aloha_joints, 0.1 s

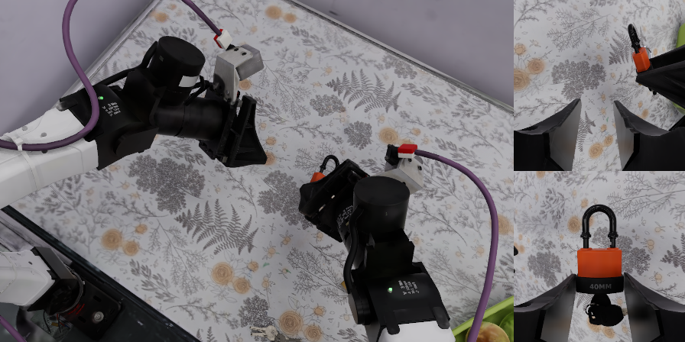R joints 38 97 68 -9 -2 43, 351 11 142, 59 50 -63, 14 -83 -53, 48. L joints -14 82 60 -18 26 -19, 350 134 174, 56 -59 -58, -30 -80 52, 36. Camera 139 -6 762, 29 19 -94, 54 -84 0
[-0.242, 1.439, 1.044, -0.315, 0.461, -0.337, 0.38, 0.667, 1.699, 1.188, -0.164, -0.029, 0.748, 0.51]

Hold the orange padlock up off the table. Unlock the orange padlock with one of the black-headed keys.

[-0.317, 1.404, 1.094, -0.477, 0.183, -0.042, 0.39, 0.806, 1.839, 1.317, -0.446, 0.263, 0.636, 0.04]
